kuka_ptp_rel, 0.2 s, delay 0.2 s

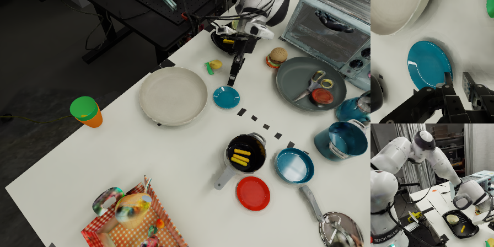R joints 33 58 -38 -126 67 188 -72, 512 -268 24, 20 -59 -78, -22 75 -62, 20. Camera 699 -755 654, -29 34 -89, 76 65 0

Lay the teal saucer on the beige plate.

PTP_REL {A1 -0.91, A2 -0.35, A3 0.28, A4 0.29, A5 -0.14, A6 -0.01, A7 -0.65}
GRIP(19.6)
